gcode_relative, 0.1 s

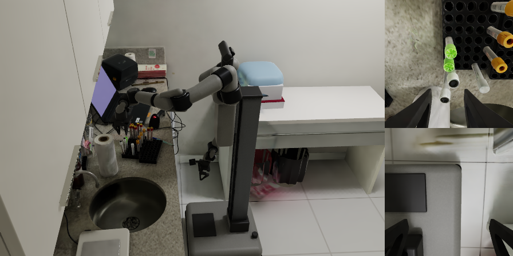R 135 -187 -426, 30 0 -95, 0 -100 0, 89. L 573 94 138, 2 6 -100, -98 20 0, 35. Base. Camera 319 1657 1224, -6 -82 -56, -100 7 0

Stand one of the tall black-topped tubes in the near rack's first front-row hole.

T2 G91 G1 X-0.3 Y0.7 Z-1.8 A0.3 B0.0 C-0.2 S41.2
